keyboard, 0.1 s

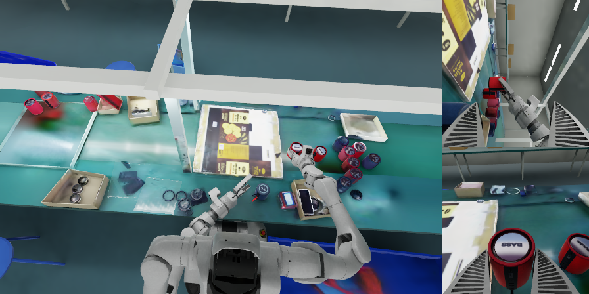R 465 1200 724, 7 60 79, 99 3 -11, 77. L 165 1136 498, 73 -3 68, -5 -100 1, 119. Camera 1336, 2 85 53, 100 -2 0

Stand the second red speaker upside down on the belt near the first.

R> d8 f15 w7 x40
